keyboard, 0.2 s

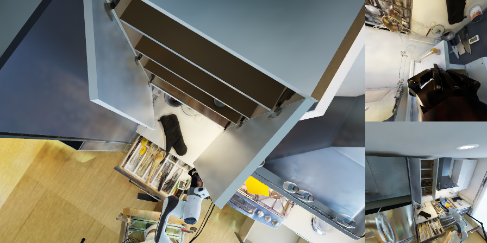R 109 1489 -117, 20 56 81, -97 -1 25, 0. Camera 2078, 0 100 10, 100 0 0

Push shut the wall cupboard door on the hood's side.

> a20 w21 i1 e1 l1 x1
